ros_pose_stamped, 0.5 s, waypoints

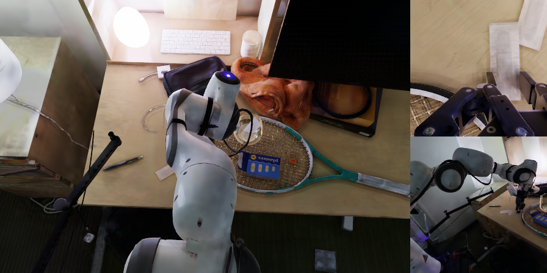R 636 240 14, -39 12 -91, 27 96 1, 34. Camera 337 71 967, 36 16 -92, 40 -92 0
pose: {position: {x: 0.6361, y: 0.2404, z: 0.0141}, orientation: {x: -0.134, y: -0.969, z: -0.034, w: 0.205}}
gripper: {position: 0.0341}

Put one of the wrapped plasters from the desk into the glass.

pose: {position: {x: 0.6581, y: 0.2279, z: 0.1031}, orientation: {x: -0.153, y: -0.983, z: 0.000, w: 0.101}}
gripper: {position: 0.0004}
